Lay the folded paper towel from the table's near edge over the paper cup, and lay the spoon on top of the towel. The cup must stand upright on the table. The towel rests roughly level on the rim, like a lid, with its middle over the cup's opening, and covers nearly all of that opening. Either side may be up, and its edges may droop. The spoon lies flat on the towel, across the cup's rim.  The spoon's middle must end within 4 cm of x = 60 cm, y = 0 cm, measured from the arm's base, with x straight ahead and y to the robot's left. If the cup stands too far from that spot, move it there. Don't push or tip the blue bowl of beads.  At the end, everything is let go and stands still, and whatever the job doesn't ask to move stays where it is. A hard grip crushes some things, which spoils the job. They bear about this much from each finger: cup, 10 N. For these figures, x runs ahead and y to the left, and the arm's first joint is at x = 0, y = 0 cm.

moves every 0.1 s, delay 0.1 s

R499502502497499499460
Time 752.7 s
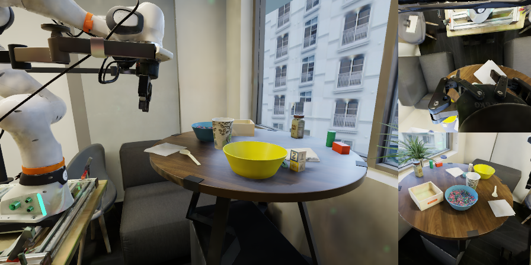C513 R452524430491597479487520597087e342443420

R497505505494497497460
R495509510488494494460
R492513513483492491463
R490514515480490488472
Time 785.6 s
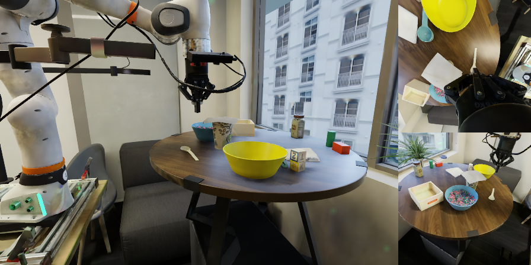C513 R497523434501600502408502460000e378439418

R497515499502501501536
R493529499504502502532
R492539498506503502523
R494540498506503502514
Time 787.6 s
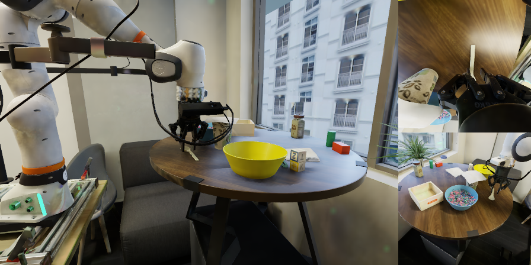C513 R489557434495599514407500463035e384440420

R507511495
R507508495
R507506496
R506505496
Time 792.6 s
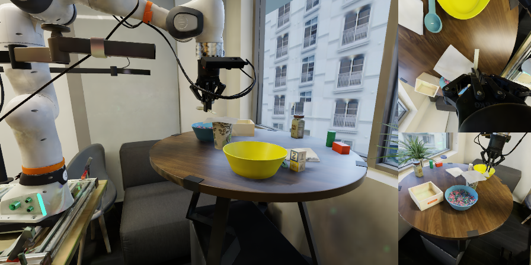C513 R509524446498599515408504462010e391441425

R535497517498503503490
R525494511498503503490
R519495508498502502490
R515497505499502502490
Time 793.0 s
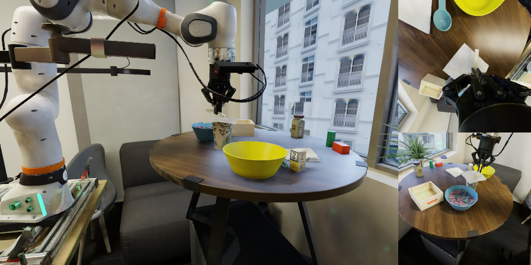C513 R517526450497599514408503462010e400444429

R512498505499503502490
R509499503499503502490
R507499501499502501490
R505499500
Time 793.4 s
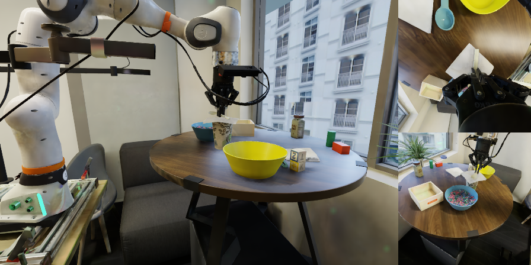C513 R519529451496599514408502462010e403446430

R505498500
R505499500
R505498500
R505497500
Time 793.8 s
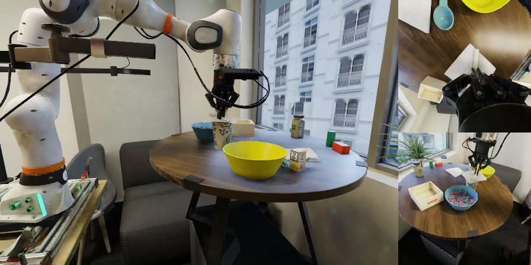C513 R519531451495599514407501462010e404446430

R504497499
R504497499
R504496499
R504496499
R504496499
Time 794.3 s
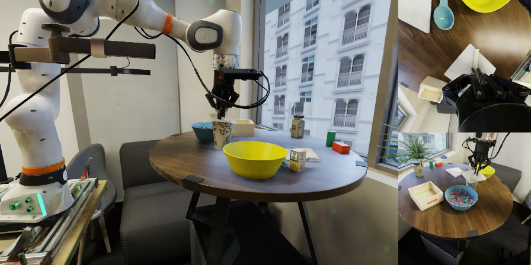C513 R519531451496599514407501462009e404446430

R503497499
R503497500
R502497500
R502497500
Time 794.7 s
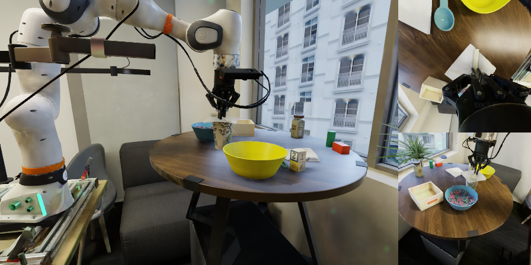C513 R520531451496599514407502464009e404446430

R501498500
hold
R499499499
R498499498
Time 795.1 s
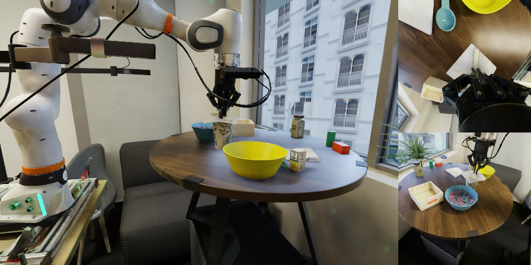C513 R521530452497599514407502464009e404447431

R498499498
R498500498
R497500499
R497500499
R498500499
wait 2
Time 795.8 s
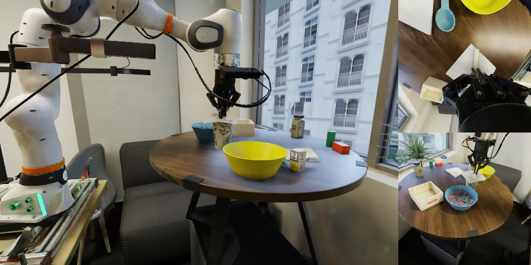C513 R521530451496599513407501464009e404447431

hold
hold
R500499500500500500523
R500499500500500500523
R500499500500500500523
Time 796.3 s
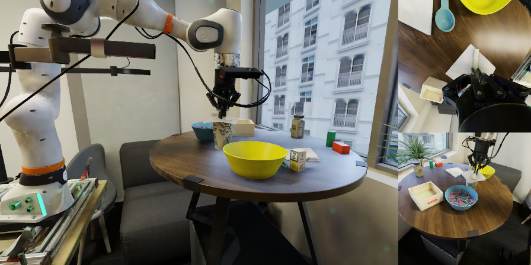C513 R520530451496599513407501464019e405447430

R499500500500500500514
R499500500500500500505
hold
hold
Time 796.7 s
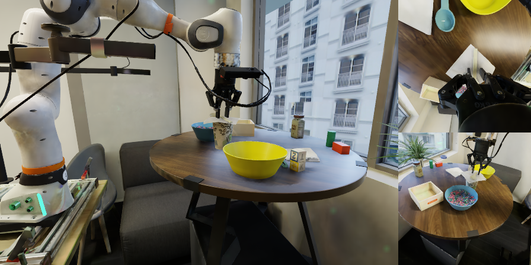C513 R520530451496599513407501464033e404446430

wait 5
R499494500
R499487500
R498473500
R496460500
R486447498
R477439496
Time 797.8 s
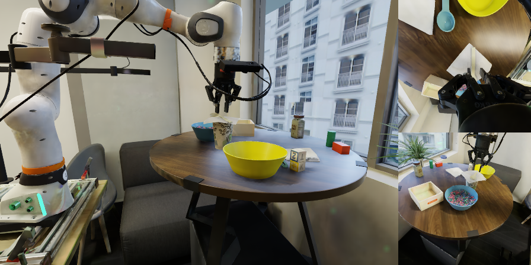C513 R519521451495599513407500464033e402445429

R480454497
R487472498
R494490500
R499502500
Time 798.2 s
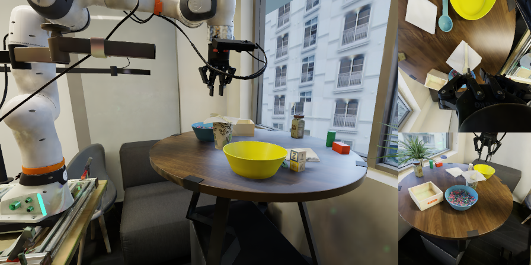C513 R514509450496599513407502464033e398443427

R501505501
R501505501
R501504501
R501503500
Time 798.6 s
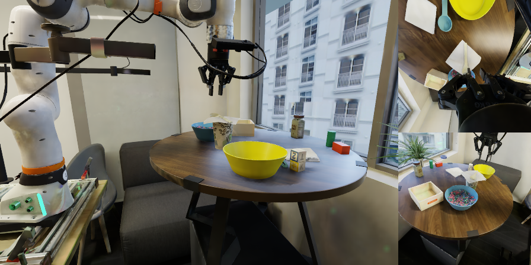C513 R514510450496599513407501464033e397443427

hold
hold
hold
hold
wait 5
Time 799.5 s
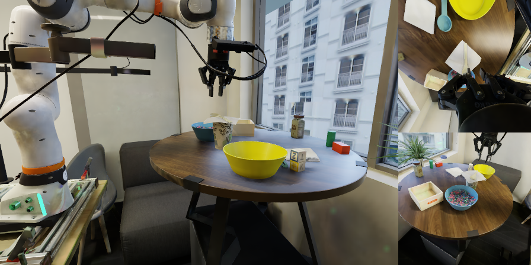C513 R514510450496599513407501464033e398443428

hold
hold
hold
hold
